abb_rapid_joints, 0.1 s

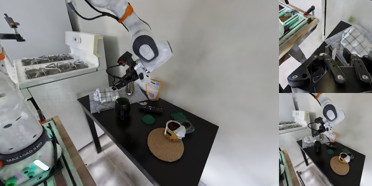R joints 9 11 -24 -124 33 91 23, 400 32 216, -44 62 -65, 81 58 1, 36. Camera 107 -432 510, 62 58 -53, 70 -71 3
MoveAbsJ [8.7,11.4,-23.9,-124.2,32.7,91.5,23.3], vmax, fine, tool0;
g_MoveTo 36.4;

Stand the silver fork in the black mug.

MoveAbsJ [9.0,10.7,-24.1,-124.5,32.4,91.5,23.7], vmax, fine, tool0;
g_MoveTo 36.2;
